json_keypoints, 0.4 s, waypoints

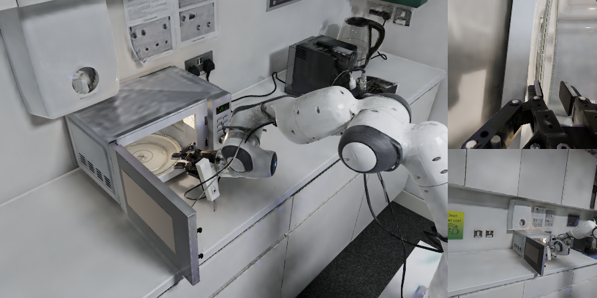R 835 141 70, 91 33 -27, 26 9 96, 27. Camera -11 796 879, 56 -58 -58, -72 -69 0
{"arm": {"points": [726.0, 102.0, 102.8, 828.5, 138.9, 47.3, 840.7, 143.2, 92.6]}}

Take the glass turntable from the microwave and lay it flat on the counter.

{"arm": {"points": [748.1, 116.0, 103.3, 850.7, 151.3, 46.7, 863.2, 155.9, 92.2]}}
